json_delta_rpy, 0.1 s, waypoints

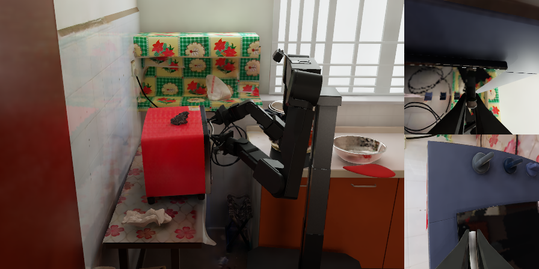R 403 -256 301, 83 -35 -43, -46 1 -89, 10. L 365 -34 293, 83 -55 6, 1 12 99, 11. Camera 172 1714 949, 13 -93 -34, -99 -14 0

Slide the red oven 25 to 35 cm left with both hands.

{"right": {"position": {"x": 9.6, "y": 29.2, "z": 14.3}, "rotation": {"roll": 1.9, "pitch": -2.4, "yaw": 3.8}, "grip": 0.00}, "left": {"position": {"x": -14.1, "y": 2.3, "z": 14.3}, "rotation": {"roll": -2.2, "pitch": -0.8, "yaw": -1.8}, "grip": 0.00}}
